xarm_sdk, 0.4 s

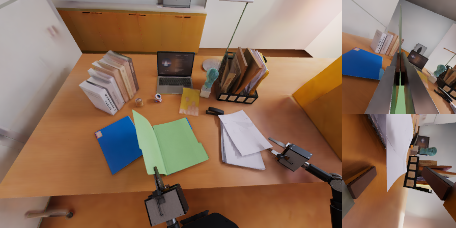R 555 -467 49, 90 31 -31, 30 10 95, 74. L 572 225 201, 99 11 11, 5 -88 47, 1. Base. Camera 483 207 745, 52 -19 -83, -28 -96 4
right.set_servo_cartesian([554.9, -467.2, 49.2, 108.2, -0.1, 109.0])
right.set_gripper_position(850)
left.set_servo_cartesian([572.4, 224.8, 201.5, 76.9, -60.9, 108.0])
left.set_gripper_position(11)
base.move(0.0, 0.0, 0.0)

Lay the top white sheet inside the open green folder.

right.set_servo_cartesian([558.4, -466.0, 49.5, 108.2, -0.2, 109.0])
right.set_gripper_position(390)
left.set_servo_cartesian([572.7, 224.6, 201.6, 76.9, -61.0, 108.0])
left.set_gripper_position(0)
base.move(-0.1, 0.1, 0.0)
